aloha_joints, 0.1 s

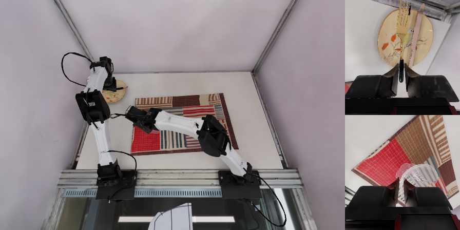R joints 66 130 112 -44 16 3, 253 154 97, 44 31 -84, 81 -55 23, 10. L joints 7 141 132 -66 -20 -90, 528 404 86, 19 36 -91, 96 13 25, 13. Camera -123 2 860, 51 3 -86, 0 -100 -3
[0.128, 2.465, 2.296, -1.156, -0.357, -1.565, 0.15, 1.150, 2.274, 1.957, -0.762, 0.281, 0.045, 0.12]

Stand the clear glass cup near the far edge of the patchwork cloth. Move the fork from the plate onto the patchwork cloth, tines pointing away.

[0.128, 2.463, 2.307, -1.166, -0.356, -1.564, 0.00, 1.150, 2.263, 1.962, -0.765, 0.293, 0.039, 0.00]
